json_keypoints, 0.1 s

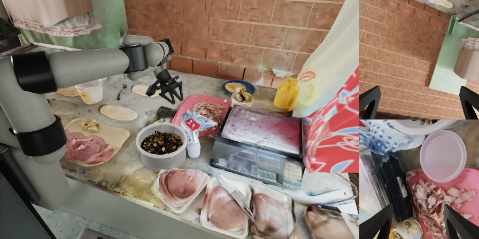R 468 -310 171, -19 -59 -79, 29 73 -62, 56. L 273 257 444, 94 5 -35, -16 94 -29, 89. Camera -285 -588 681, 75 26 -61, 33 -94 0
{"right": {"points": [490.9, -239.7, 264.8, 457.6, -338.4, 194.1, 479.3, -282.5, 147.0]}, "left": {"points": [160.9, 250.7, 485.4, 264.5, 308.1, 427.6, 281.9, 205.4, 459.4]}}

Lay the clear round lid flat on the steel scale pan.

{"right": {"points": [488.7, -223.2, 222.8, 450.8, -329.9, 167.0, 469.7, -278.6, 111.0]}}
